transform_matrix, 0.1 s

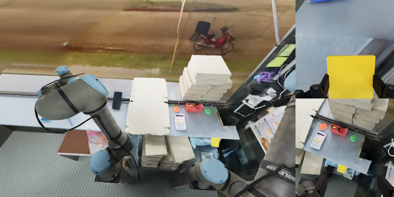R 244 -518 512, 38 12 -92, 36 -93 3, 87. L 490 647 138, 0 1 -100, 75 66 1, 75. Camera -116 40 948, 62 4 -78, 6 -100 0
right matrix: 0.851 0.363 0.380 0.244 0.344 -0.931 0.120 -0.518 0.397 0.028 -0.917 0.512; gripper: 0.087
left matrix: -0.661 0.751 0.000 0.490 0.751 0.661 0.008 0.647 0.006 0.006 -1.000 0.138; gripper: 0.075

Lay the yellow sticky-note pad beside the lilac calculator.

right matrix: 0.851 0.364 0.378 0.244 0.345 -0.931 0.120 -0.518 0.396 0.029 -0.918 0.511
left matrix: -0.623 0.782 0.001 0.489 0.782 0.623 0.008 0.635 0.006 0.006 -1.000 0.148; gripper: 0.034
